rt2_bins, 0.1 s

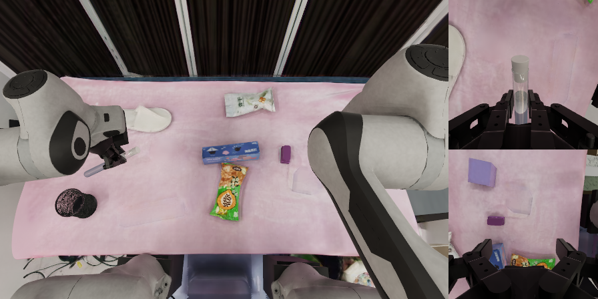R 332 -252 313, -1 0 -100, -100 1 1, 85. L 341 300 223, -3 -5 -100, -95 -31 5, 19. Camera 131 -13 870, 35 2 -94, 4 -100 -1

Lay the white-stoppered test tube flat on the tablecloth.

0 128 128 128 128 128 128 0 133 124 121 133 129 131 255
